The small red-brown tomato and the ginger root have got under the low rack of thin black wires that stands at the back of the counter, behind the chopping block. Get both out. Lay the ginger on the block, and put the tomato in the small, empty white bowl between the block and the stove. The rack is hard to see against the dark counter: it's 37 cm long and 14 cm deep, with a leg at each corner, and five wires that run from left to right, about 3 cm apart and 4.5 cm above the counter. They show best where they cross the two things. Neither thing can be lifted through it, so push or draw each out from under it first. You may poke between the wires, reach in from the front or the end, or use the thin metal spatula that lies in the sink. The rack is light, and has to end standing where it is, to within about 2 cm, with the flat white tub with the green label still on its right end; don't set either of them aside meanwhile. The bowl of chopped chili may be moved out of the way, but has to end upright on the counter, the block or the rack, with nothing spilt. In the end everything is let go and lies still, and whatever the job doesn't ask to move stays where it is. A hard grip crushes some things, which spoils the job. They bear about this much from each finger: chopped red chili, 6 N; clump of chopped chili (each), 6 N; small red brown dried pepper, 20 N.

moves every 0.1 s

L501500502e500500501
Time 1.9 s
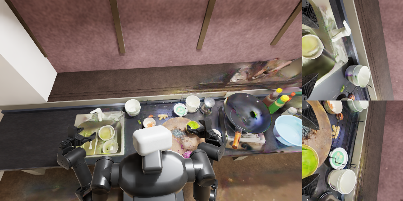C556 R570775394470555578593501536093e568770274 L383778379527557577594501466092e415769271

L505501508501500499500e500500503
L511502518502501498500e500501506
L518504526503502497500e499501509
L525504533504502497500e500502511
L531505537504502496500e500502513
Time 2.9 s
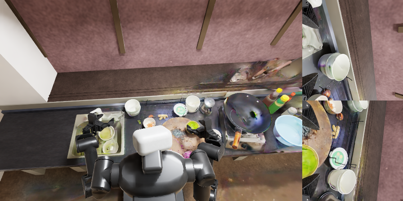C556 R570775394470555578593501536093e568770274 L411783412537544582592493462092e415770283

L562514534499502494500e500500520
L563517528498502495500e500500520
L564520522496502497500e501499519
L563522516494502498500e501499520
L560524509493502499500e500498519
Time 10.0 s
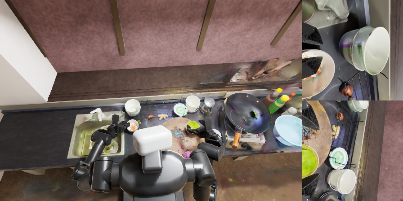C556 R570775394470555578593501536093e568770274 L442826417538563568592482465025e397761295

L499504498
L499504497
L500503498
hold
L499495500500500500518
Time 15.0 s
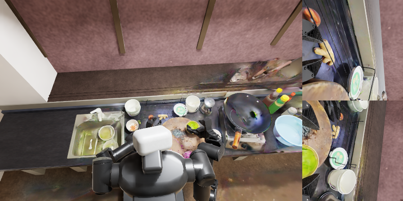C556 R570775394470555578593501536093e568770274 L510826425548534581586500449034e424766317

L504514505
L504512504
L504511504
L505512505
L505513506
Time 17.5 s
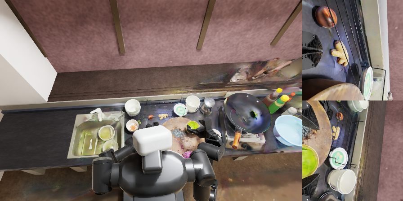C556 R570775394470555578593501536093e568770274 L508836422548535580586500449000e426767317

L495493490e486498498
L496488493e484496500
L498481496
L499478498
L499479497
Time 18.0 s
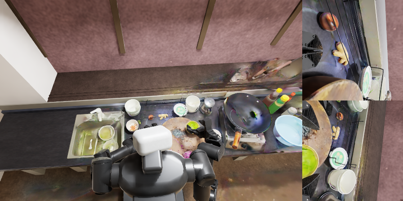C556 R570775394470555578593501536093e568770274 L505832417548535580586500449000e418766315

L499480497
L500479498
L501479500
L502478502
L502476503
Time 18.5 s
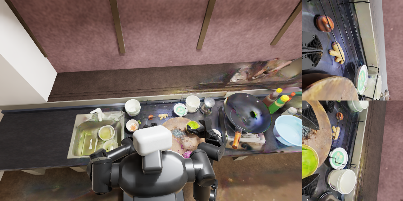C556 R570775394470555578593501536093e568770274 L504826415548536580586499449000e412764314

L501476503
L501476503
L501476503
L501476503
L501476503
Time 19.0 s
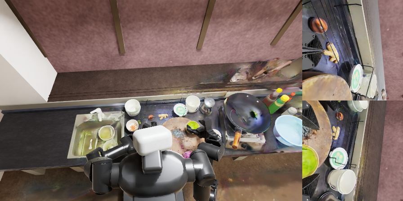C556 R570775394470555578593501536093e568770274 L503818414548536580586499449000e408761315

L501476503
L501476503
L501476503
L501482503
L502488504
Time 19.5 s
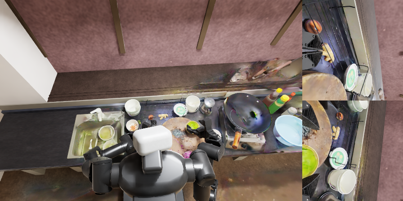C556 R570775394470555578593501536093e568770274 L503812414548535580586499449000e405759315

L501492504
L501492503
L501492503
L502492503
L502493503
L501496502
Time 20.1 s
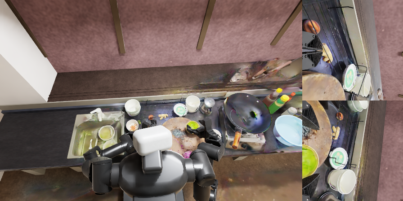C556 R570775394470555578593501536093e568770274 L503810415548534580586499449000e405759315

L501497501
hold
hold
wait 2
L502505502500500500514
L504511505500501500513
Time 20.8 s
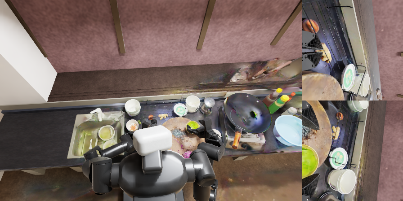C556 R570775394470555578593501536093e568770274 L504811415549534580586499448006e406760316

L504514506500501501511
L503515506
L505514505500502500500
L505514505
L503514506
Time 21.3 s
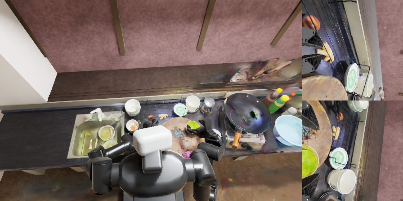C556 R570775394470555578593501536093e568770274 L506817418550534579585499447012e410761317

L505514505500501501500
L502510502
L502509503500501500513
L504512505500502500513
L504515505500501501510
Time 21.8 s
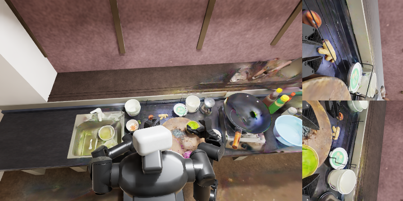C556 R570775394470555578593501536093e568770274 L508822421552534578583499445023e416763319

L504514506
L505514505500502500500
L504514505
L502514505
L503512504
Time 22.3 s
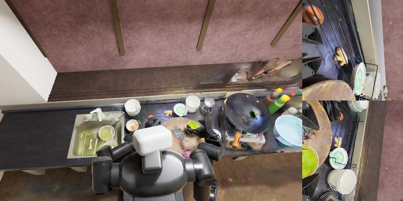C556 R570775394470555578593501536093e568770274 L510828424553534578583499444025e422764320

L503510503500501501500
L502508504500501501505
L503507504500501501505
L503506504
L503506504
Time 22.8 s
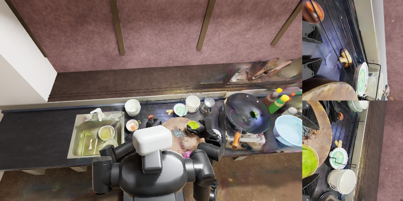C556 R570775394470555578593501536093e568770274 L512832426554534577582499443030e427764322

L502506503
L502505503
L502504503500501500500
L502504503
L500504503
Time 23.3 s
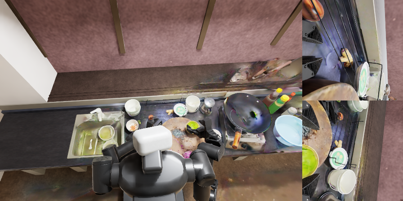C556 R570775394470555578593501536093e568770274 L513834427555534576581499442030e431764323

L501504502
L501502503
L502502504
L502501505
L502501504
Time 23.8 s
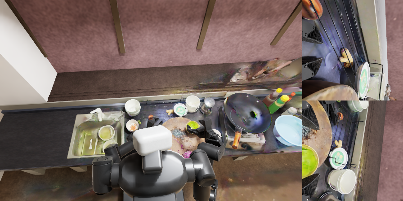C556 R570775394470555578593501536093e568770274 L515835429555534576581499442030e434764324

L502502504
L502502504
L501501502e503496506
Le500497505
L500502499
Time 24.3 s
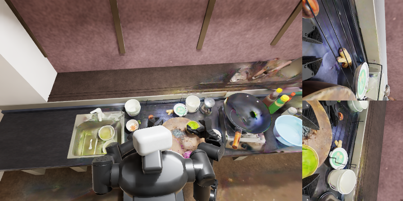C556 R570775394470555578593501536093e568770274 L516834431555533576581499442030e436763326

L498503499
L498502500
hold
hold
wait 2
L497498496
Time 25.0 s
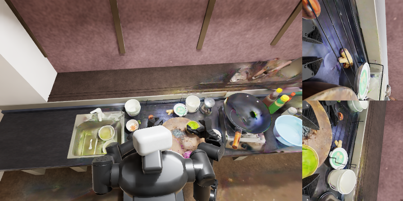C556 R570775394470555578593501536093e569770274 L515835430555534576581499442030e435763326

L493495492
L491495489
L494497491
Re509497496 L496494493
Re511496496 L496489495
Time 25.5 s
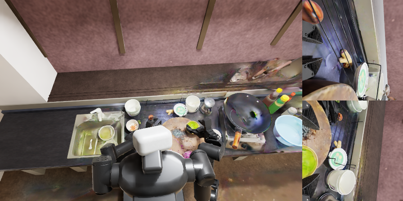C556 R570775394470555578593501536093e570770274 L512832427555534576581499442030e426763324

R502501499 L496487496
L496486496
L496486496
L495486496
Re510496496 L497488497
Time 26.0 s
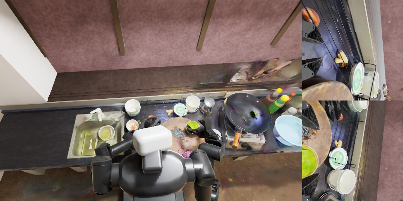C556 R570775394470555578593501536093e571770273 L509825425555534576581499442030e418761323

R495502501e508497496 L496489498
R491503502500502499500 L495489497
R485504503 L494488497
R483504503500501501500 L494488497
R485505504500502501500 L494488498
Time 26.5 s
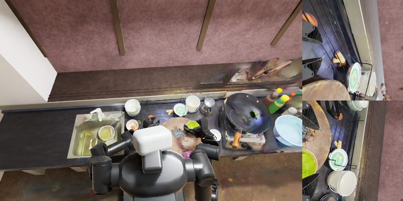C556 R566777395473555579595500533093e570770273 L507820423555534576581499442030e412759322

R484504504e500500499 L494488498
R483504504500502501500e503499500 L494487498
R487504503 L495489498
R485503502500500500493 L493491498500499500506
R486503504500501500493 L490492496500499500506
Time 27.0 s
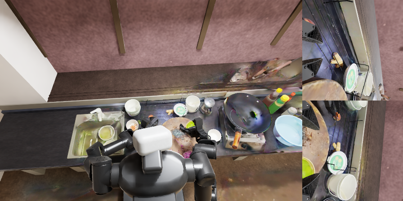C556 R559780397475555580596500529090e569770273 L504815422555534577582499442033e407757321

R484504504500502501494 L488492495499498501500
R484503505 L488494495
R483504504500501500500e500500501 L490492495500499500500
R485505504500502500500e502500501 L488493495499498500500
R484504503 L489493494499498500500
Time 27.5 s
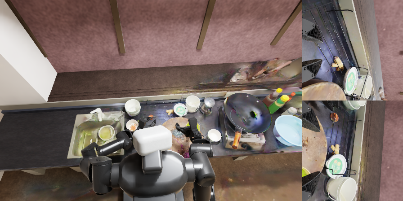C556 R553782399479555581597500526086e566771274 L498811419552536578584499445036e401755319

R487504503500501501500 L492493496
R486504504 L491495496499498501505
R485504504500502500500 L488496495499498501505
R484504504e501501503 L488494495499498500500
R483504504500501501500e503500502 L487495495
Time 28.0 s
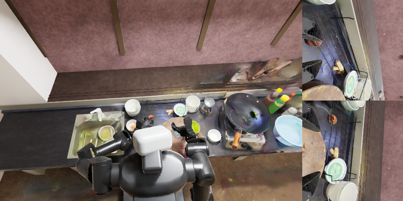C556 R547784401481555581597500523086e564771274 L493809417549537579585499448040e397753317

R486505504500502500500 L488494494500498501500
R484504504 L487495494
R483504503500501501500 L488495494499499500500
R487503503 L489496496499498500500
R486504503500501501492e506500504 L490496496499498501506
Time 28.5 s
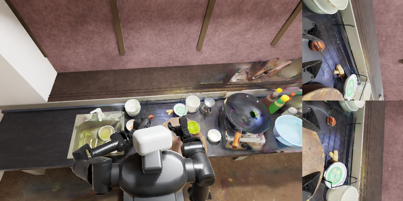C556 R540786403483555582598501520085e561772275 L486806414546538580587499451041e391750314

R487504504500502500492e507500505 L490496494499498501506
R487505503500502500493 L487494495499498500505
R483504504 L487495494
R484505503500501500500e501501506 L487495495499498501500
R485504504500502500500e504501507 L488495495
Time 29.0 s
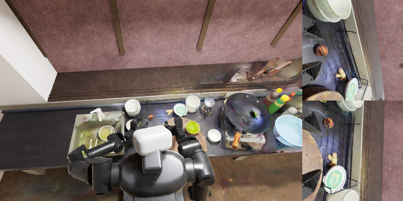C556 R534788405487554583599500516078e561772277 L480804412543540581589499454046e387747311

R485505503 L489494494500498500500
R487504503500501501500 L489496495
R487504502500502501500 L491495495499499500505
R486504503499502500500e504501509 L489494496499498501505
R484505503499502500500e508502511 L487494495
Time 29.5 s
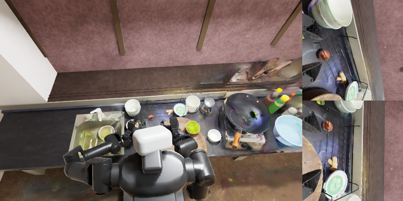C556 R527790406490555583599500512078e560773280 L474801409540541582590499456050e383743308

R487504504 L488495494499499500500
R484506502500501501500 L487495494499498500500
R485505503 L488493495
R485506502499502500500e503501510 L488494495499498500500
R489504503e508501512 L490495496
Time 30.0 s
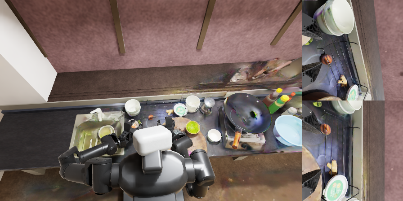C556 R520792408492555583600500509078e559773283 L468799407537542582591499459051e379739305

R488504503500501500492 L491495496500498501506
R487505503500502500492 L489495495500498501506
R485506502499502501493 L488494494499498500505
R485505502e505501513 L487494495
R486505503499502500500e510501515 L488494495500498500500
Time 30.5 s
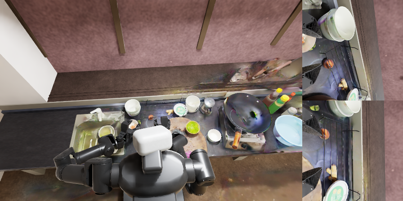C556 R514794410495554584600500506070e558774287 L462797404534543583593499462057e376735302

R488506503499502499500 L488495495499498501500
R485505503 L488495494
R489505502500502500500 L490495496500499500500
R490506502e508500512 L490495496500498500506
R488509501499502501500e511500515 L489495494499498500506
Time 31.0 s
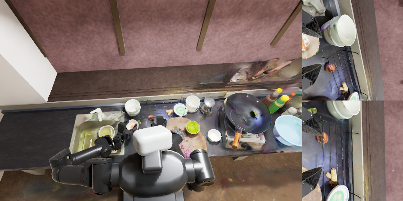C556 R508797412498554584600500502070e558774292 L456795402531545584594499465059e373730299

R490510503 L487494494499498501500
R488510502 L487494495
R489509503499502500500 L488494495499498500500
R489509503e503499516 L488494495
R489509502499502500500e508499519 L488493494500498500500
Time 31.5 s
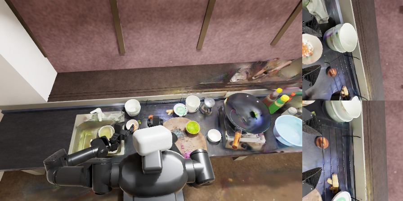C556 R502800414500554584600501500070e558774298 L449792399528546584595499469062e370725296

R494508502 L491495496
R493510501499500500493 L497498498
R494513502499499500493
R494515502499499500495e514497516
R495514503499499500500e516496519
